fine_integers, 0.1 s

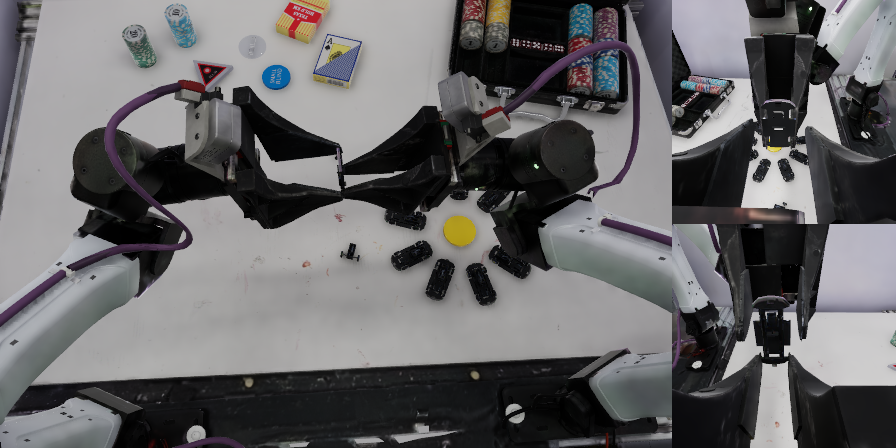R 243 -8 270, -2 98 20, 100 2 0, 27. L 241 19 297, 0 -99 15, -100 -1 -2, 47. Camera -24 28 803, 37 -2 -93, -7 -100 0
24266,-825,26977,-10472,-10716,-12804,2664,24087,1936,29673,10906,-11077,12954,4667

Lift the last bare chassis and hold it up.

24284,-816,26968,-10490,-10715,-12794,1574,24372,1352,29384,11141,-10910,12888,4660
